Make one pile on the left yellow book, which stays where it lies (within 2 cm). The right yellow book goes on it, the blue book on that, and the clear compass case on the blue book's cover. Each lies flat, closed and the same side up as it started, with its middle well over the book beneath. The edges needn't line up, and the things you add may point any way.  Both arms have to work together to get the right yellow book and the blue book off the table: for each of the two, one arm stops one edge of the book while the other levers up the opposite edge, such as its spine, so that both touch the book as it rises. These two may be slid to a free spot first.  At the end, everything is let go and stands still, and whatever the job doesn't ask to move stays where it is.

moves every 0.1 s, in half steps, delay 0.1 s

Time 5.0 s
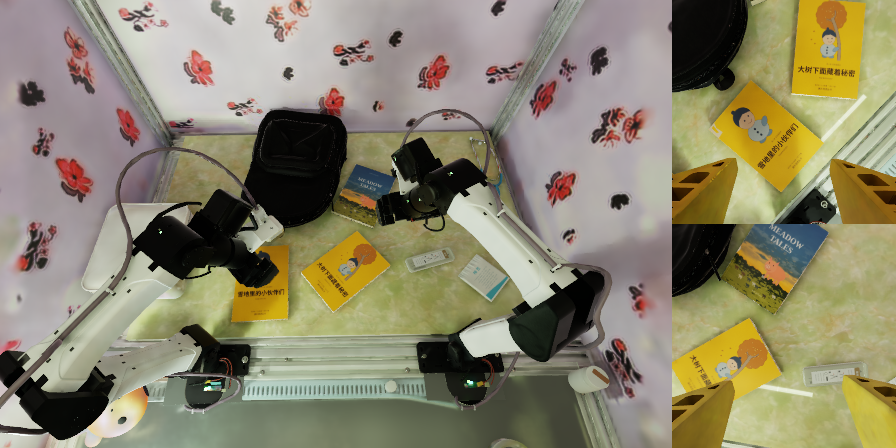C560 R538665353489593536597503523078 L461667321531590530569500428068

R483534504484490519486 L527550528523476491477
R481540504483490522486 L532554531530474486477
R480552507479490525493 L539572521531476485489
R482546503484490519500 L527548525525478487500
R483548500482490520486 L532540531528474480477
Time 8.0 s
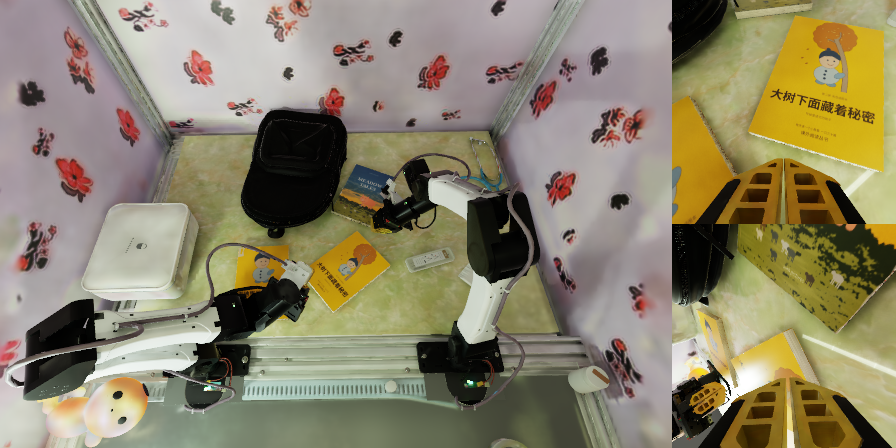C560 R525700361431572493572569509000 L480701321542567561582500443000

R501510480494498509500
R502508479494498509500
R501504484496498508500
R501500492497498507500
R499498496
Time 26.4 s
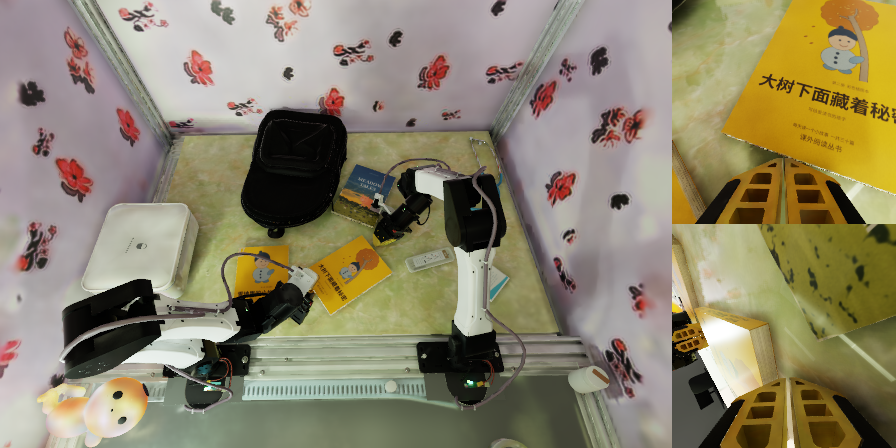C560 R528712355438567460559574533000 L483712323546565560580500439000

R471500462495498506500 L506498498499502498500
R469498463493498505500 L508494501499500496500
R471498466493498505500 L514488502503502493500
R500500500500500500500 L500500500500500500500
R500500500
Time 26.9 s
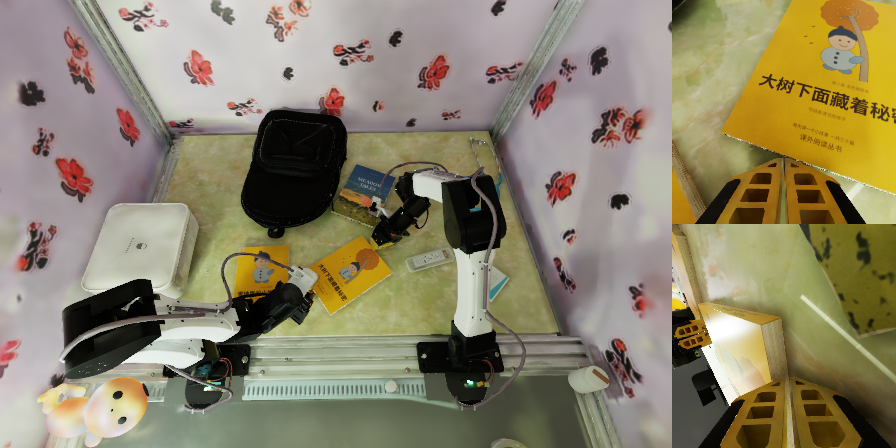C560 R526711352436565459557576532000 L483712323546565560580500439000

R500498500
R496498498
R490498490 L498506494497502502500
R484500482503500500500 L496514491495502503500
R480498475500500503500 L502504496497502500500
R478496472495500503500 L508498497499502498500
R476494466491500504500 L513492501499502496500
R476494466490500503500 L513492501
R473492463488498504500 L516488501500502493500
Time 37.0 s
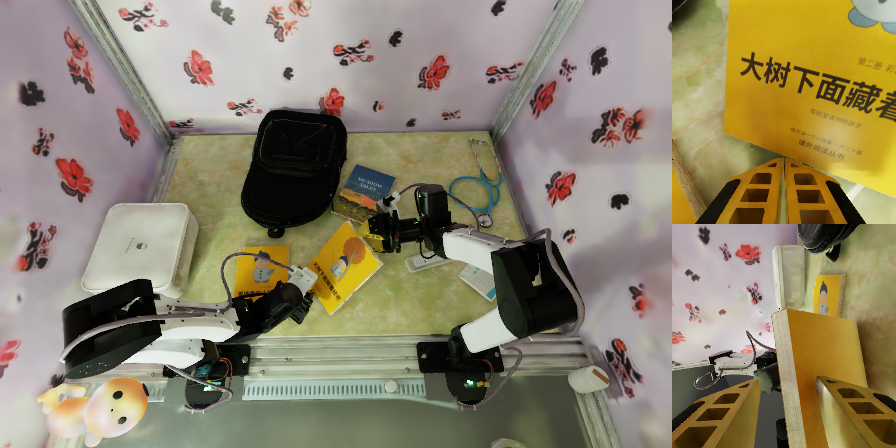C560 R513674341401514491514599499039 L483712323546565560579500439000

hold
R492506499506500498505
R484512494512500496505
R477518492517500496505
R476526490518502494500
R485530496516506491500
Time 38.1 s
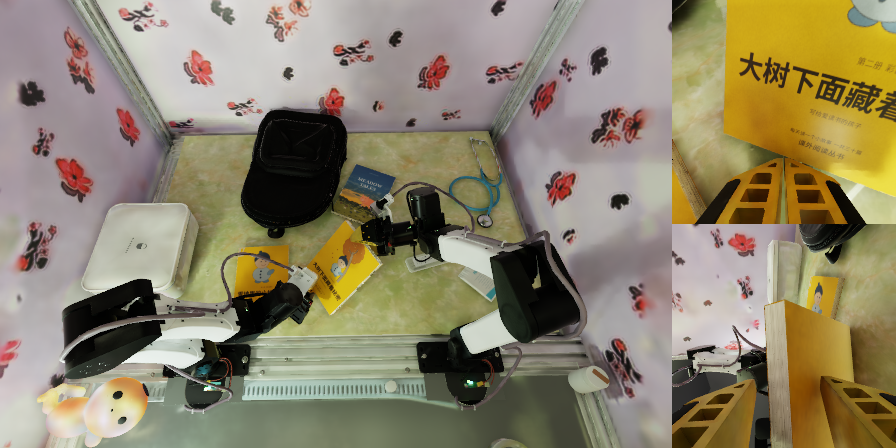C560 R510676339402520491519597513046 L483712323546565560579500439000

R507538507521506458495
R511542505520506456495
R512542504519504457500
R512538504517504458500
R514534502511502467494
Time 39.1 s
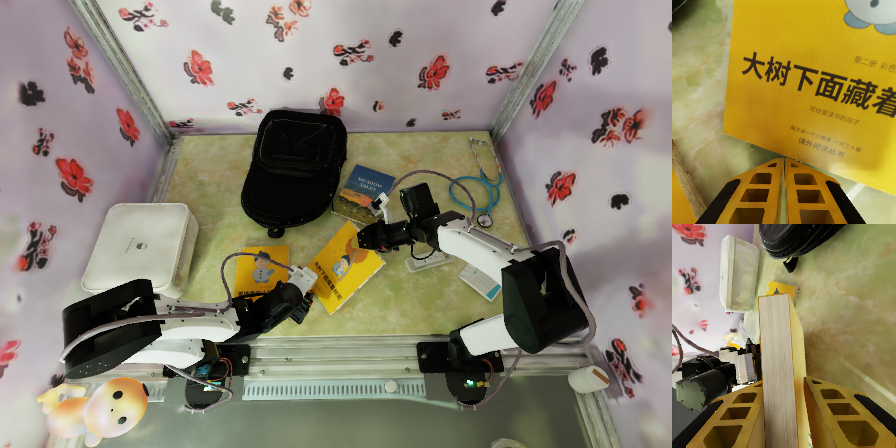C560 R511683340413549500547583531019 L483712323546565560579500439000

R504514499495500496484
R500512497493498497484
R500512497493500497485
R500512497493500497490
R500512497493500497490
R500512497493500497490
R500512497493500497490
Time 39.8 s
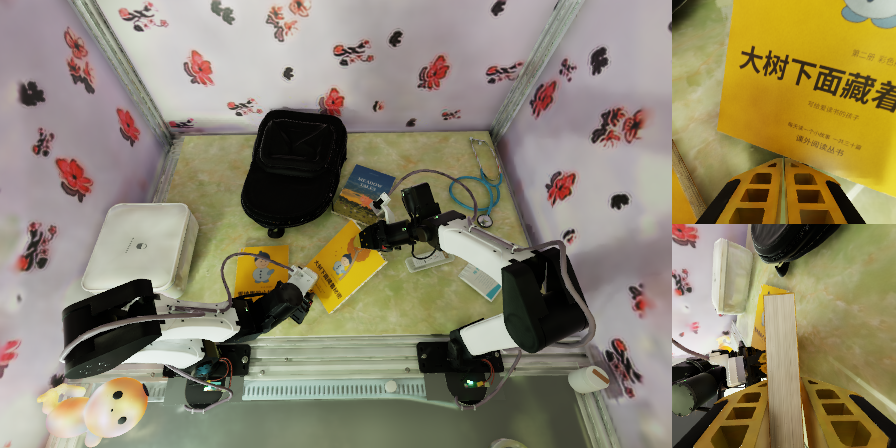C560 R512684341414551501549581532016 L483712323546565560579500439000

R500508497
R500504497
R500502497
R499502496
R499502496
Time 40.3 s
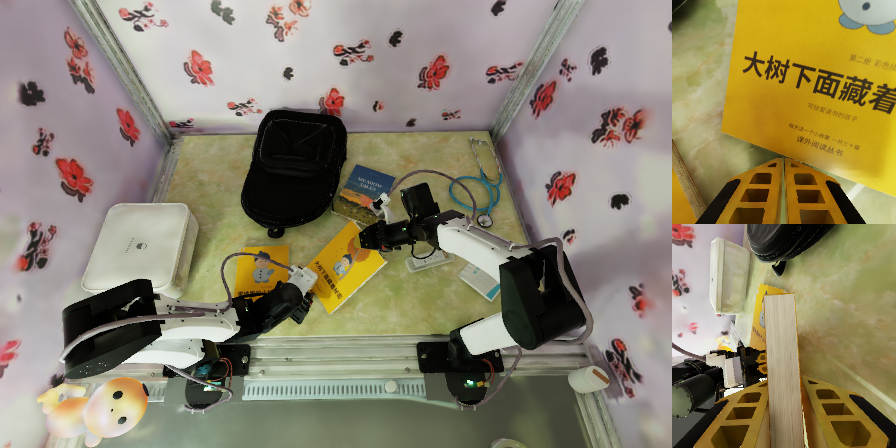C560 R512685342414552501550581531016 L483712323546565560579500439000

R501502494
R499502496
R500502497
hold
R500488497 L490474493
R500476497 L475448489498500501500
R499472498 L472438488
R497446510508500504490 L455426505500498507500
R496426515511500505490 L438426520498496518500
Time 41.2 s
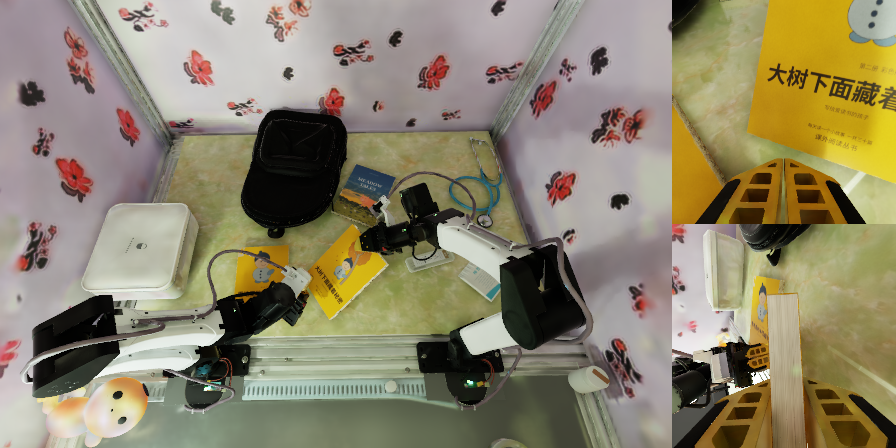C560 R513685339416554497552582525015 L479708320546567558579499438000

R496416515512500506490 L431422534498496521500
R496414512515500507490 L435424536496502522500
R499418506515500507490 L433440533494506526500
R491428501513500505490 L434444532493510525500
R481434501513502505490 L440438533496512518500
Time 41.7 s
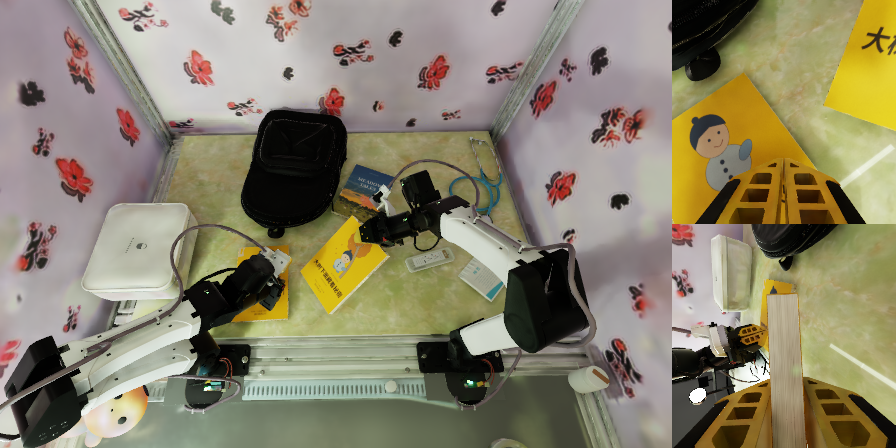C560 R512677340416554496552582525015 L462700326530578555583507445000

R475438503515502504490 L443432538496512512500
R462450505514506502490 L447428540497514510500
R448458510517510500490 L447428543497516507500
R439464514519512499490 L447432543497518507500
R429464524521516502490 L446434541500518503500
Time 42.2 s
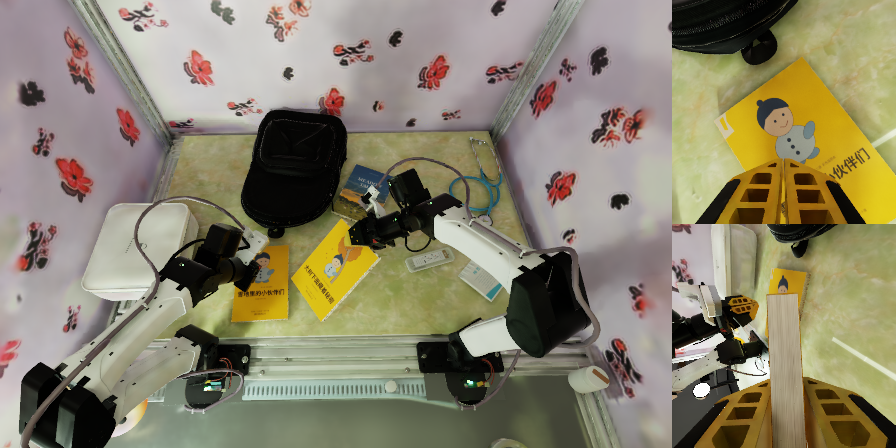C560 R505674335418556491553581524015 L446694333520586546585508447000

R424466534523520505490 L447432543502518499500
R419466541525524507490 L446432545503518498500
R414470544524526510490 L446430548505516497500
R410470547524526513490 L446430548508516494500
R410466549523526515490 L443432548510514493500
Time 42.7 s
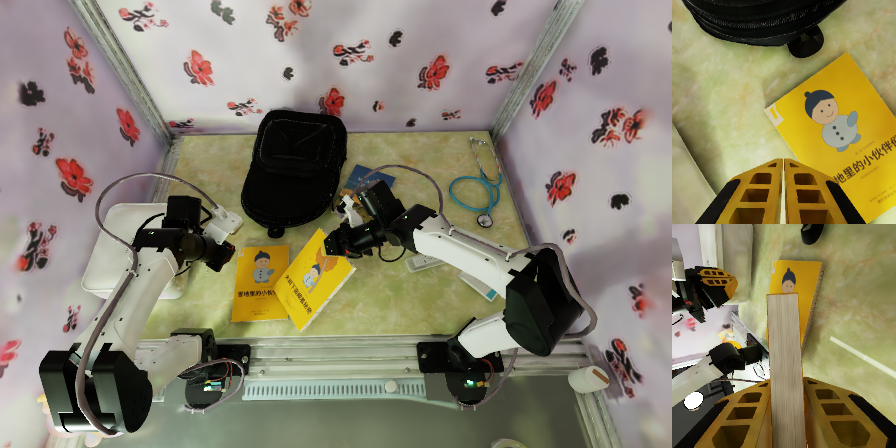C560 R492676330421561493558578524015 L431688340521590538585502448000

R407460552522528521490 L442432549511514492500
R404452551523528525490 L442432549513512491500
R401448551524530530490 L442432549513512491500
R395450550522530531490 L466442534514512495500
R393456549519532533490 L489454523513514498500
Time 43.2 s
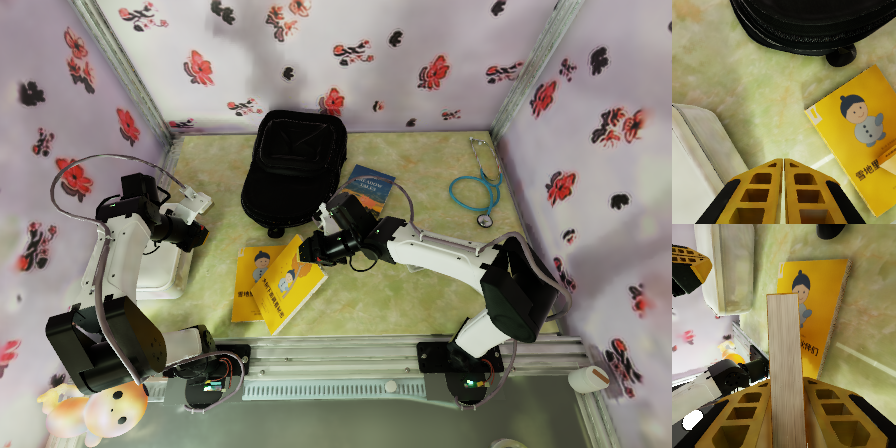C560 R477680329420561498559578520015 L416682348526589538586496450000

R409454552519530533490 L506464513513514501500
R425466550518528532490 L506464513513510501500
R437472550518526529490 L504464517514508502500
R447472550519524526490 L503464518514508502500
R460476548519522523490 L502468516514506502500
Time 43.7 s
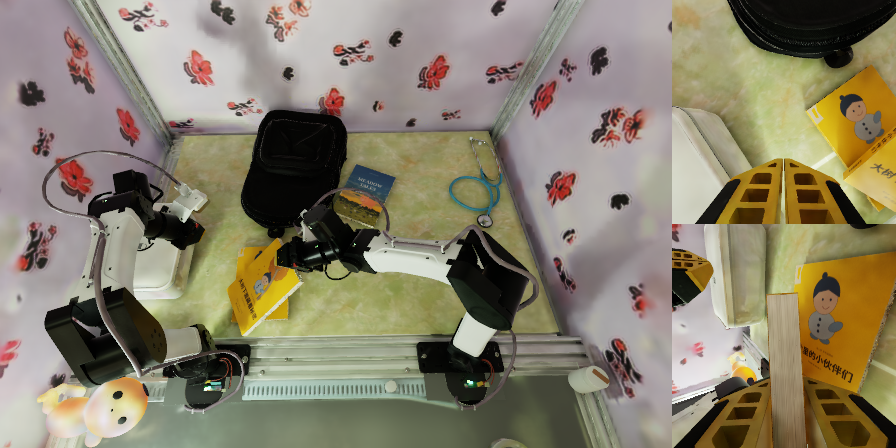C560 R464684328417555502555582516016 L416680348529588538584496447000

R472478547519522521490 L501476512510504503500
R476482546519520521490 L501488504
R481484543518518519490 L500490503
R487484541519518516490 L498494501
R491486539519518516490 L500494500
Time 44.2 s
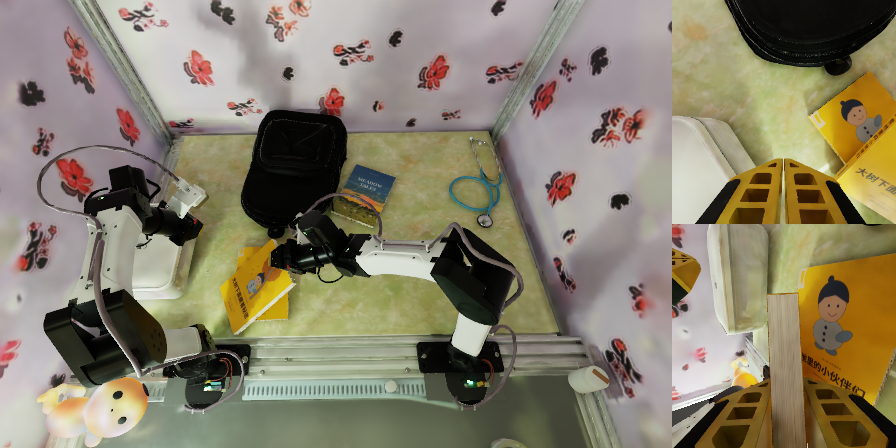C560 R460687329415552504552584514016 L416677350529587541583498445000

R492490537518516514490 L500496500
R492494537519516513490
R492498537518516512490
R495496538518516512490
R497494537519516509490
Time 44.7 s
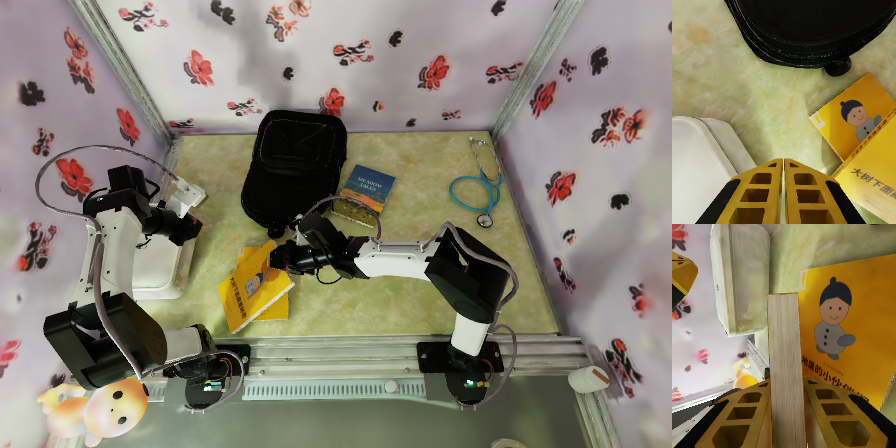C560 R459688329414550505550585514016 L416676350528586542583499445000

R498492536519514509490
R501490536519514509490
R500490534519514509490
R501490536517514507490
R500488534517514507490
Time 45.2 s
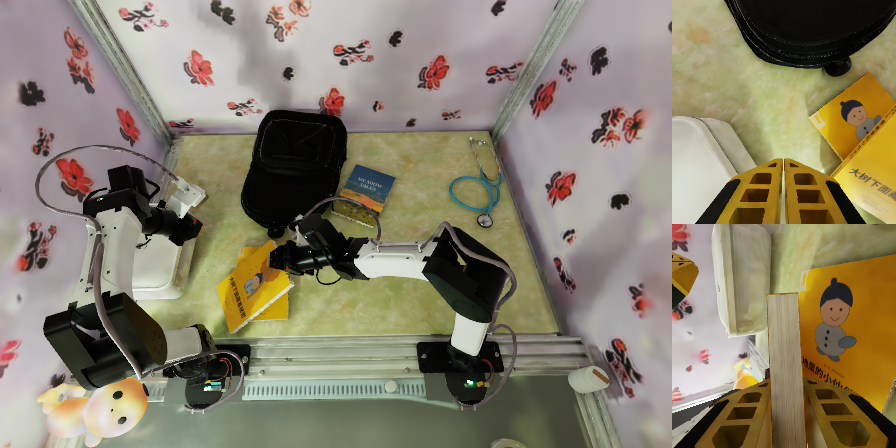C560 R459688329413549505549586514016 L416676350528586542583499445000

R499488533516514506490
R498490528515512504490
R500490527512512504490
R501492522508508501490
R502494513504506502490
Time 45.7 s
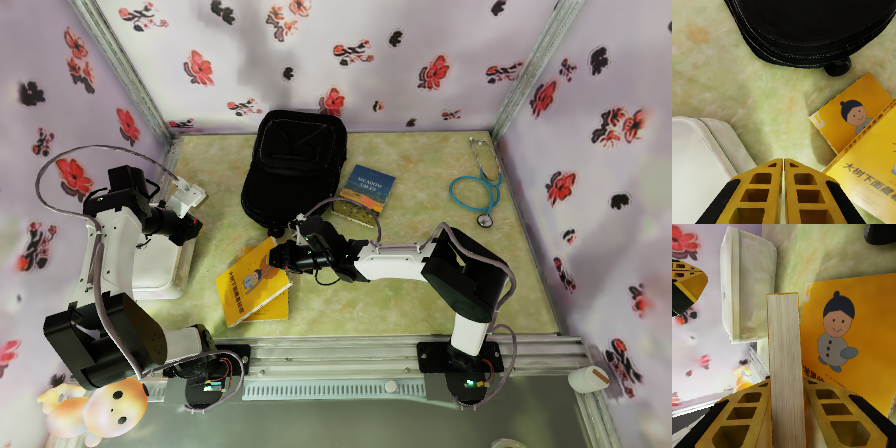C560 R458688331412546511548586518016 L416676350528586542583499445000

R501498509
R502498506
hold
hold
hold
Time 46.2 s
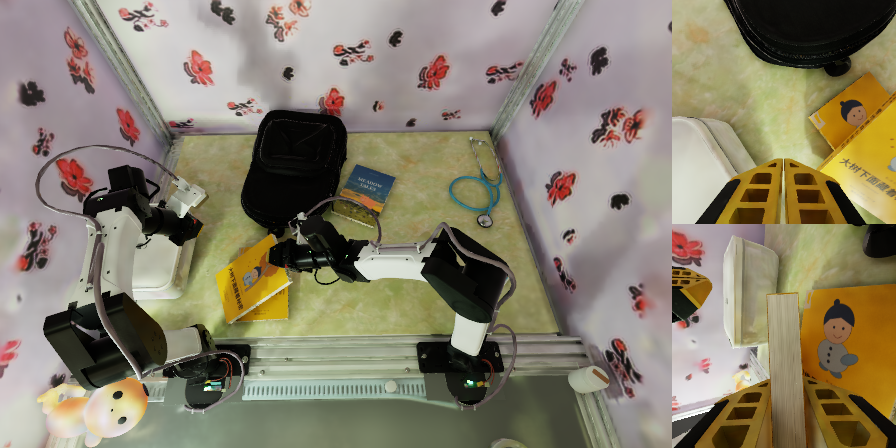C560 R458687332412546514548586519016 L416676350528586542583499444000

R503508500499500498514
R504516502499500498506
R506528501499500498515
R503532493498494501508
R501528487499492506514
R502522489499490508509
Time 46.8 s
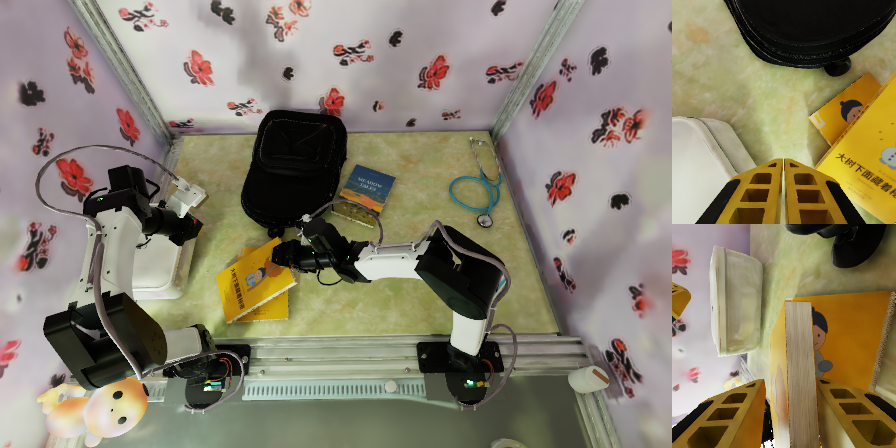C560 R461694335415549518552584516033 L416676350528586542583499444000

R504516488500490510510
R503512490500488510506
R501508487500486510500
R501510484500486510500
R502508482497484510500
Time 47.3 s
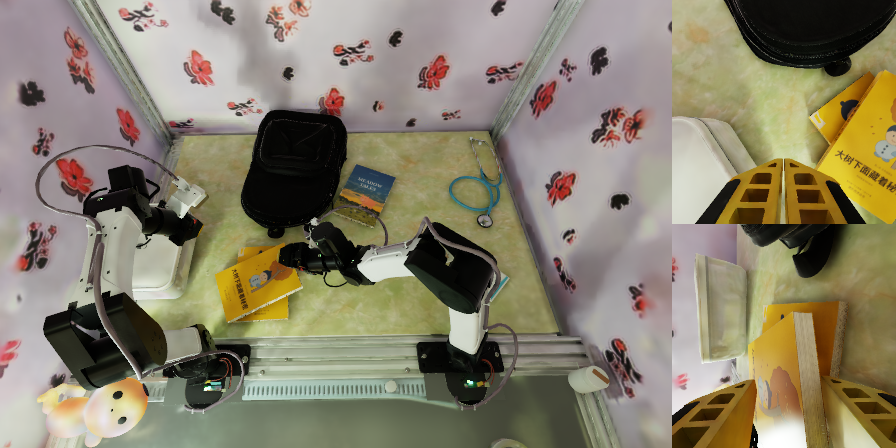C560 R465701338416550521553583516045 L416676350528586542583499445000

R503508480497484510500
R509498481497482510500
R514490482497482510500
R527478483496482508500
R534468483495482506500
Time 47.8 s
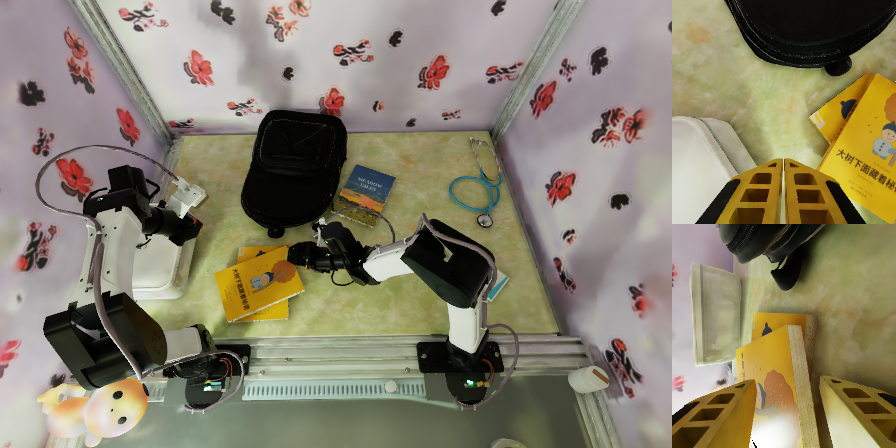C560 R470704341415548522552584516045 L416676350528586542583499445000

R527464479495482506500
R529436479495480506500
R534414476493480507500
R527426469492480506500
R512454462491480504500
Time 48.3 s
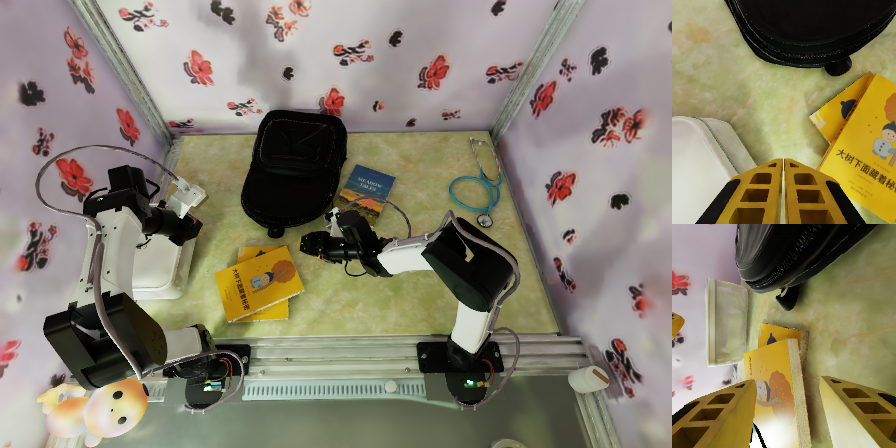C560 R478696346414545524550585518045 L416676350528586542583499445000

R499490450487478499500
R497504451485480496500
R495500455486482498500
R493496456487482499500
R493490463490484503500
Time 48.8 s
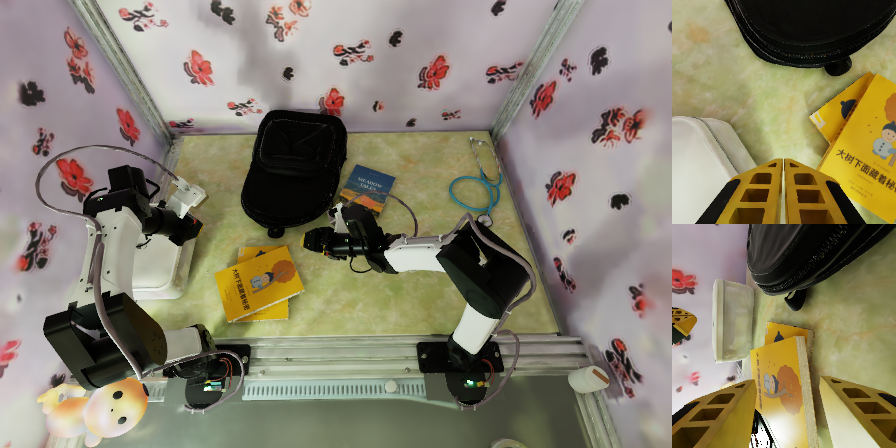C560 R480694345414547521550585517045 L416676350528586542583499445000

R493484473493488505500
R493484483498492504500
R493490490500494503500
R495496496
R497498500
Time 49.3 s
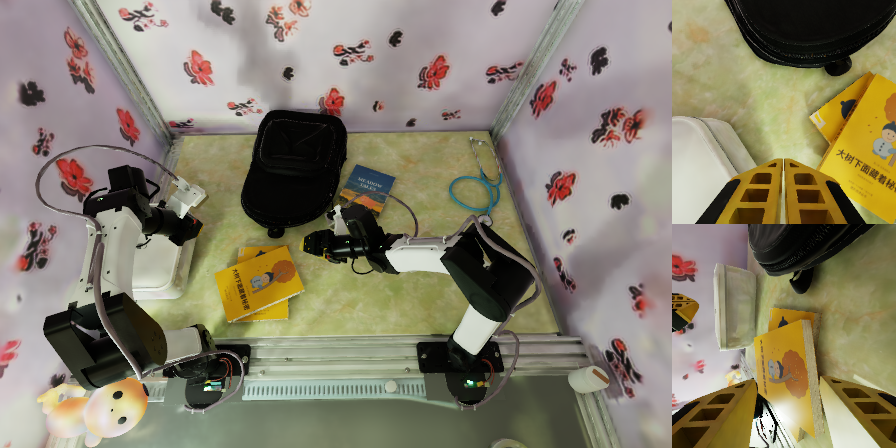C560 R480693341413546514548586517045 L416676350528586542583499445000

R497498502
R498498504
R498498504
R498498504
R498498504
R498498504
R498498504
R498498504
R498498504
R498498504
R498498504
R498498504
R498498504
R503494522509500496500 L529504506502502499500
R511492539520500491500 L558508513504506499500
R518494549524500485500 L579512515506506498500
R527506555525500480493 L579514518509504499500
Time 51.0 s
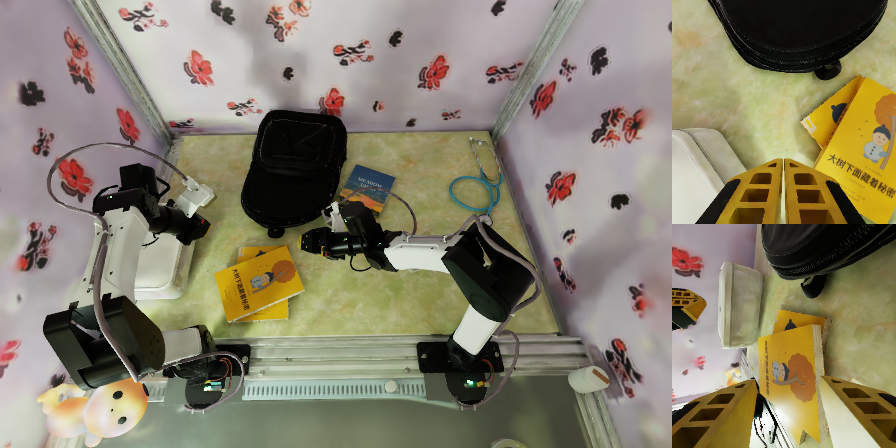C560 R478690343412545515547585524045 L422677350531587540581498441000

R533514557524500475493 L573514524512500499500
R534518554525498473500 L571512531514498500500
R534524552524498471500 L572512532516498498500
R534532552522498469500 L573510537517498496500
R536538551520498469500 L571506538518498494500
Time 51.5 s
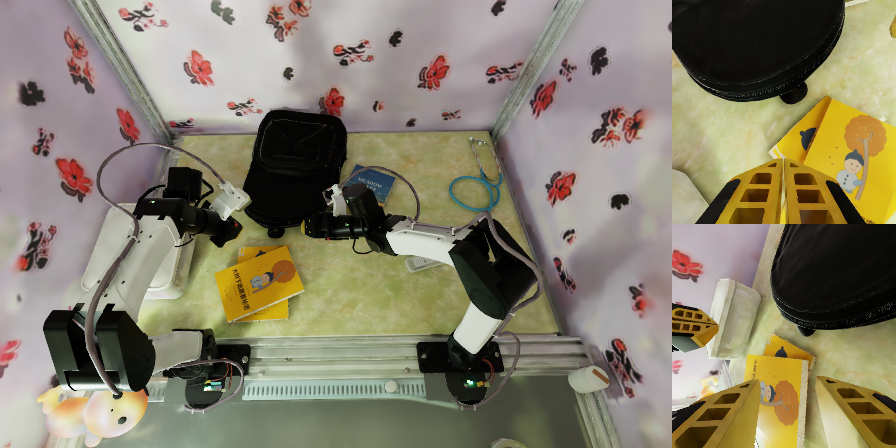C560 R481685355416548524553574542039 L441680351535585539576499434000

R534542552518496467492 L573506541518498494500
R537544552518496467492 L578510540517498493500
R536544551518496467500 L578516540514498492500
R536546551517496466495 L578520540513498491500
R536546551517494466495 L579520542514498488500
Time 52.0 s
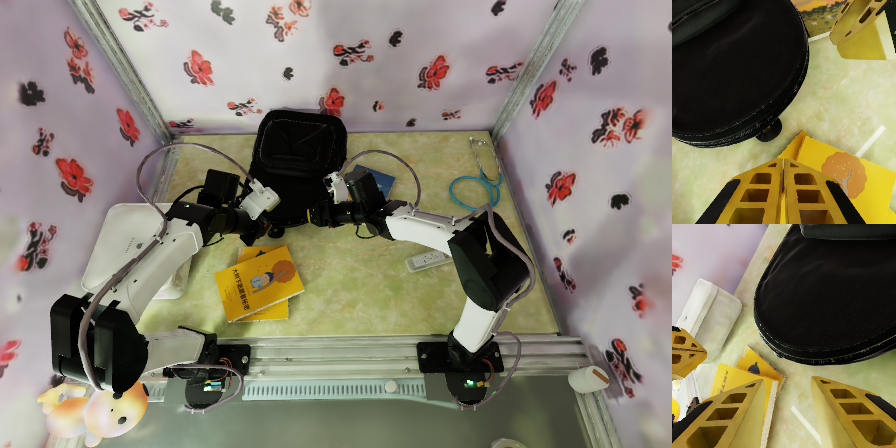C560 R484685365421554530561557555030 L458681354540581542572501430000

R536544551517494466500 L579516542515500487500
R539544551515494465500 L582514543514500485500
R539546551515494465500 L585514543514500485500
R538546549513494464500 L586512542514502482500
R542550556515492460492 L559504539514498485500
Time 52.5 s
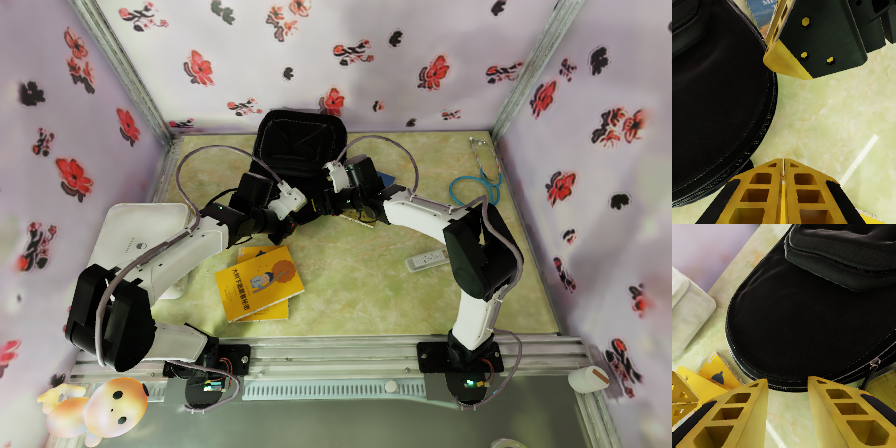C560 R487685376428560536565537567027 L475686358547577542568498427000

R545550564518488456492 L530494535515496490500
R548550571518486453492 L512488531511494492500
R553552571518486450495 L507492527511496495500
R553556568515484448493 L505496524509496496500
R554558565513482446495 L505496524509496496500
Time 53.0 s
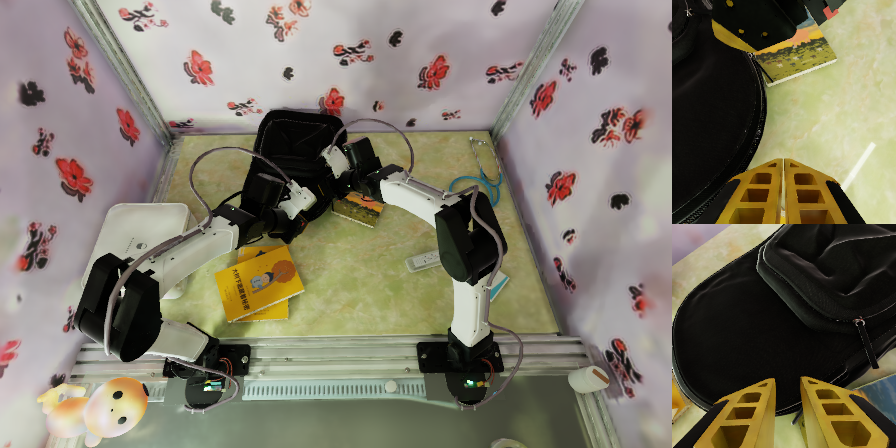C560 R492685391438566543564509576015 L480686360550574544568497426000

R554562565511480446495 L504498519508496497500
R557568563508480445500 L501500512
R554572555503480446500 L497502507
R551574545500482451500 L498504501
R549572531496486456500 L496506498
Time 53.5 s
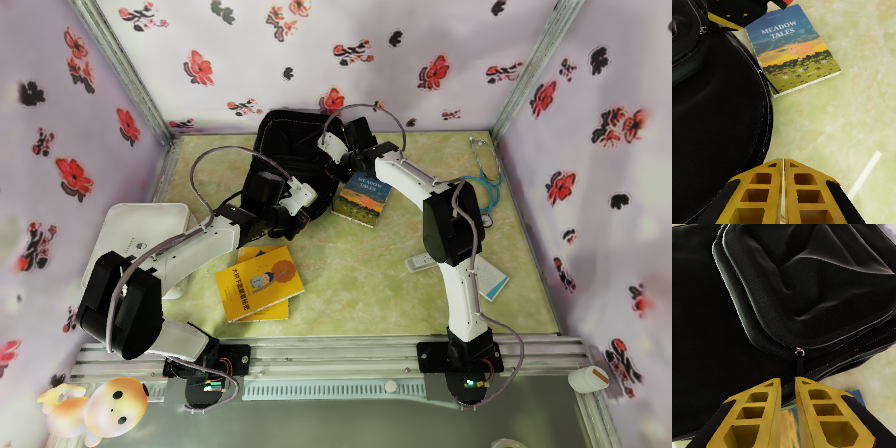C560 R496687407451573548552481583008 L481685363551571548569499427000

R544566513491492467500 L498508497
R541564510489494471492 L498506497
R537560511490494475492 L498504497
R535560515491496477500
R537562511489498478500
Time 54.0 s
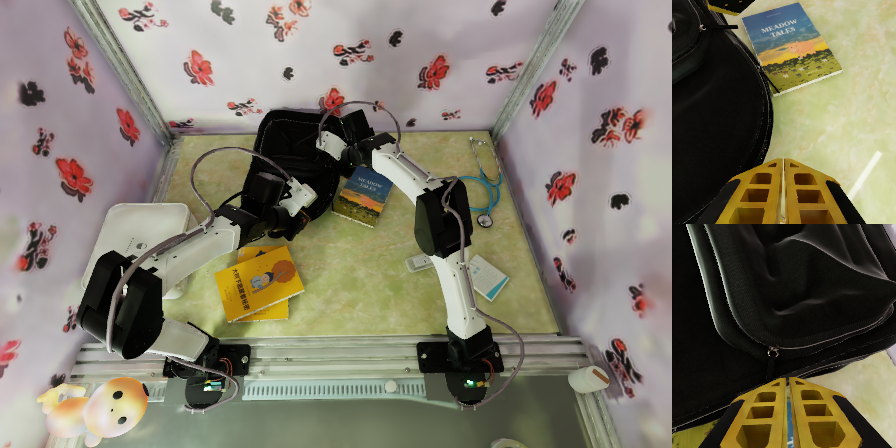C560 R499689413458577548542469586000 L481685362551572548569499428000

R535562507488498479500
R533560508488498479500
R533558508489498481500
R532558504487500482500
R532558500485502486500
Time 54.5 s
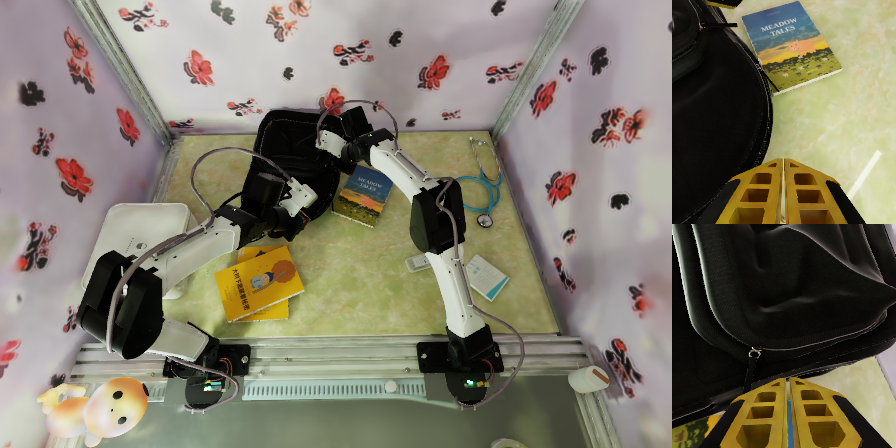C560 R500690417462578549535464586000 L480686362551572548569499428000

R528556495485504489500
R527556493485504489500
R526554491486506490500
R527554493484506492500
R523548494485504493500
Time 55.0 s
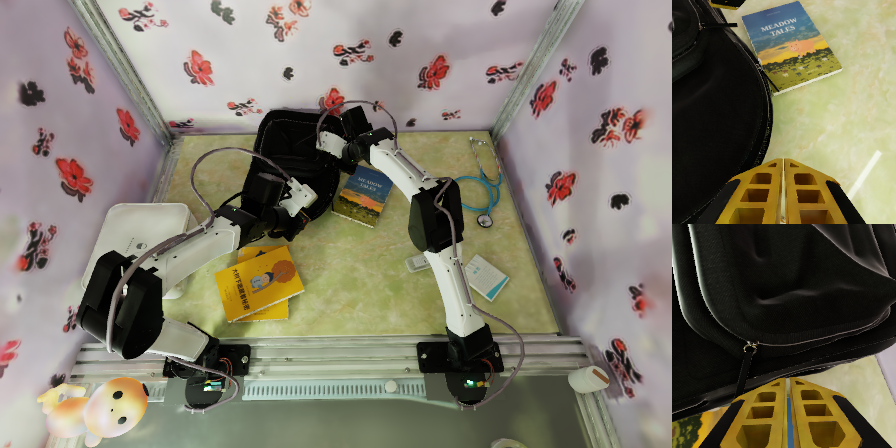C560 R502692417464580548534464587000 L480686362551572548569499428000

R517536493489504495500
R507514495
R498494497
R496494498
R496494498
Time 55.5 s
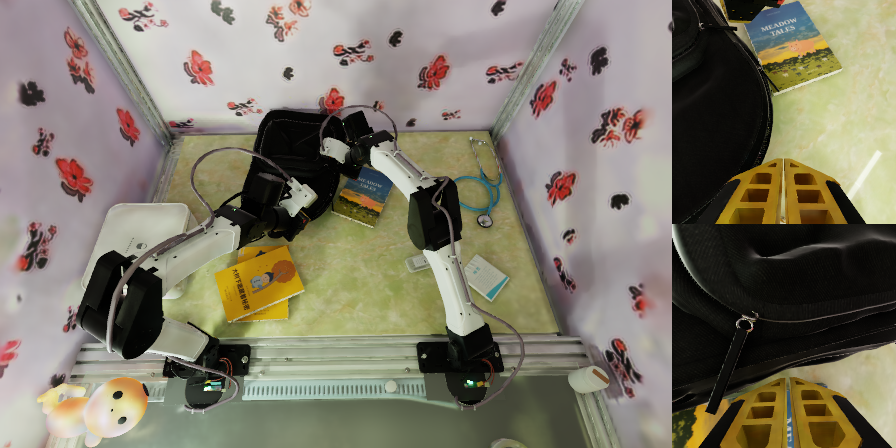C560 R505698417468584544534467588000 L480686362551572547569499428000

R496494498
R496494498
R496494498
R497494500
R499494498
R499494498
R499494498
R498492501
R500490503
R498490501
R498490501
R498490501
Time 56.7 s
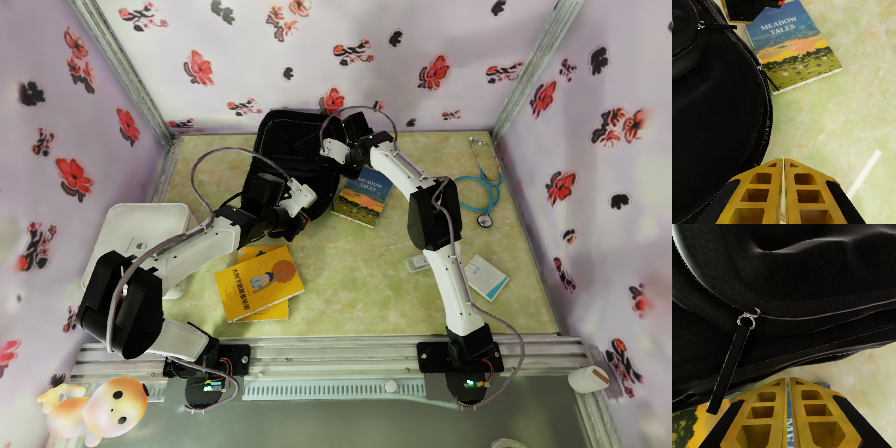C560 R505699416468584543534468588000 L480686362551572547569499428000

R498488504
R498488504
R508500514
R519512523504500502500
R517530524
R523544525506500501500
R517548517
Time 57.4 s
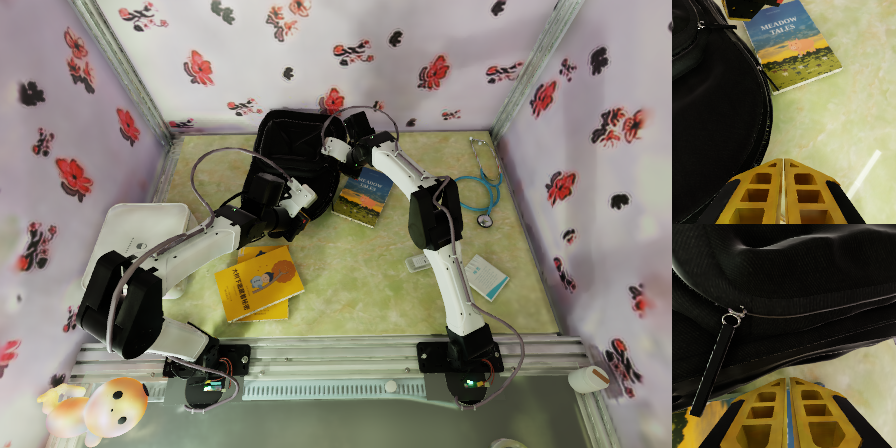C560 R506699418468583545536467587000 L480686362551572547569499428000

R507548510
R498538511
R499540508
R500542507
R499544506
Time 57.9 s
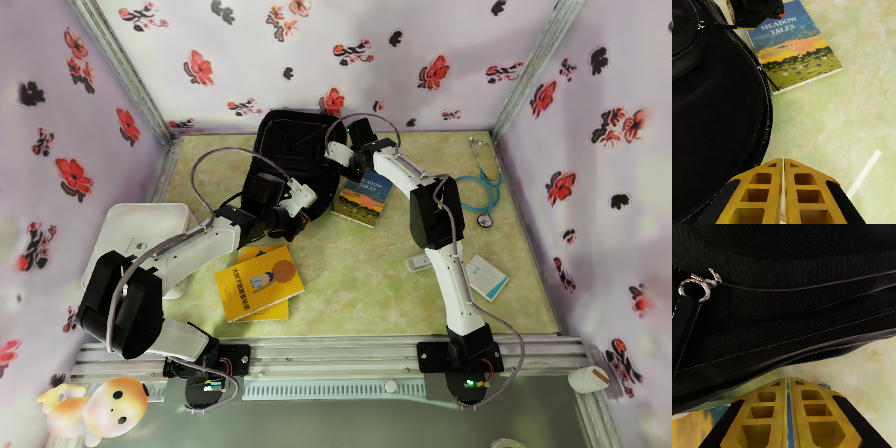C560 R508705419468583546537466586000 L480686362551572547569499428000

R499544506
R500550503
R501558502495496496500
R502556499495496496500
R502554499495496496500
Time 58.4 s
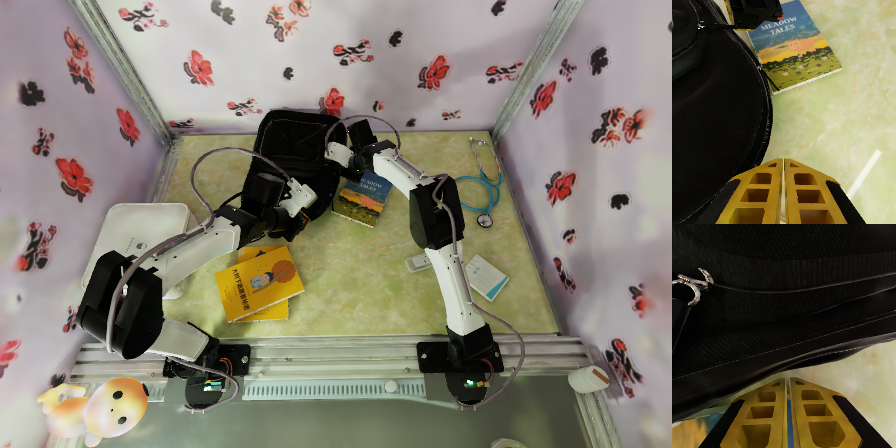C560 R507705420467581548537464586000 L480686362551572547569499428000

R503556498494496495500
R503554498494496495500
R503554498494496495500
R503554498494496495500
R502552496494496495500
R504544495494496495500
